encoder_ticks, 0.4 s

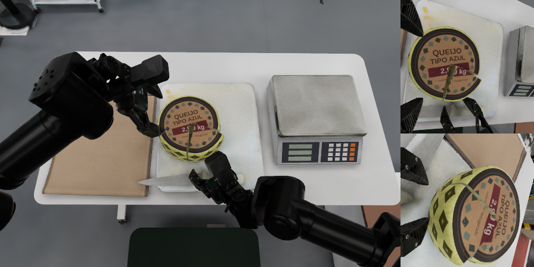R joints -28 -46 65 -123 -68 35 -42, 384 -21 57, 59 39 -71, 55 -84 0, 57. L joints -58 39 -53 -110 1 66 -74, 483 85 206, 7 -46 -88, -99 -15 0, 95. Camera 170 -9 866, 37 0 -93, 2 -100 1
1734,1521,2783,647,1280,2444,1567,57,1391,2495,1440,802,2060,2796,1210,95

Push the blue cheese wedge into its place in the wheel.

1695,1399,2767,648,1317,2439,1781,9,1391,2495,1440,802,2060,2796,1210,95
